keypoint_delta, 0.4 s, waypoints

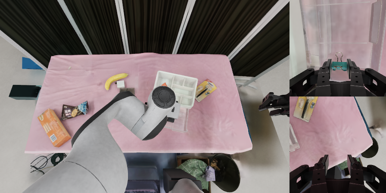R 483 490 134, 0 100 0, 88 1 -47, 35. L 52 669 173, -1 99 12, -25 12 -96, 28. Camera 839, 0 93 36, 100 0 0

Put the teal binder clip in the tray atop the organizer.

R500500500496500502504500498 L522419535512498510487507457
